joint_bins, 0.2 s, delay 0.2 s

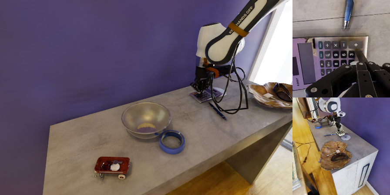R joints 24 39 -8 -112 4 150 24, 580 169 33, -1 -5 -100, 14 99 -5, 0. Camera 143 754 443, 74 -42 -53, -51 -86 -3

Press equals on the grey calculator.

128 130 128 128 128 130 128 1
